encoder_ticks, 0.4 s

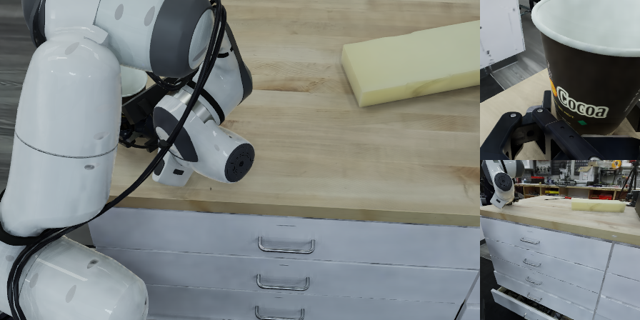R joints 12 28 5 -138 108 120 13, 428 332 196, 11 92 -38, 99 -13 -1, 73. Camera -206 -460 1298, 48 39 -79, 63 -78 0
2188,2372,2104,482,3273,3415,2196,73

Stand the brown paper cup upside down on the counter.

2186,2256,2110,434,3245,3430,2271,72
